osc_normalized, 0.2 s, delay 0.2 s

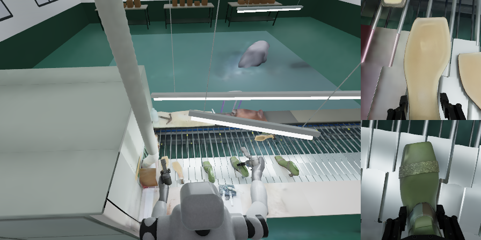R 521 -460 72, 39 8 -92, 21 -98 0, 46. L 506 233 21, 64 15 -76, 25 -97 1, 50. Camera -95 79 1362, 68 0 -74, -2 -100 -2

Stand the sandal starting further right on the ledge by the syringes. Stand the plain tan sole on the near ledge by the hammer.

[0.000, -0.001, -0.003, 0.000, 0.000, 0.000, 1.00, -0.002, 0.003, 0.000, 0.000, 0.000, 0.000, 0.76]
